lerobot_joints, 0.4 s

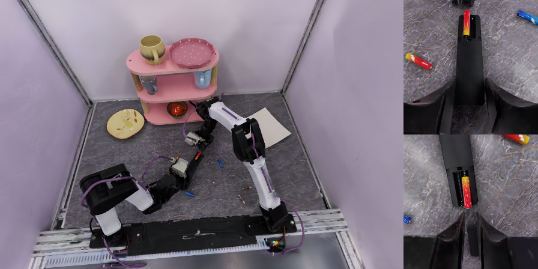R joints 26 139 121 -84 -33 -115, 360 -52 39, -41 42 -81, 67 74 4, 14. L joints -59 102 19 63 -23 -8, 244 22 25, 78 -53 -32, -56 -83 0, 38. Camera -176 -25 925, 57 -3 -82, -7 -100 -1
{"right_j1.pos": 25.6, "right_j2.pos": 139.3, "right_j3.pos": 121.1, "right_j4.pos": -84.4, "right_j5.pos": -32.8, "right_j6.pos": -115.4, "right_grip.pos": 17, "left_j1.pos": -59.1, "left_j2.pos": 102.0, "left_j3.pos": 19.0, "left_j4.pos": 62.8, "left_j5.pos": -23.5, "left_j6.pos": -8.3, "left_grip.pos": 44}

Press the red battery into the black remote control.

{"right_j1.pos": 27.1, "right_j2.pos": 137.0, "right_j3.pos": 115.8, "right_j4.pos": -80.6, "right_j5.pos": -33.1, "right_j6.pos": -113.7, "right_grip.pos": 4, "left_j1.pos": -58.8, "left_j2.pos": 101.2, "left_j3.pos": 19.1, "left_j4.pos": 60.6, "left_j5.pos": -23.0, "left_j6.pos": -8.3, "left_grip.pos": 0}
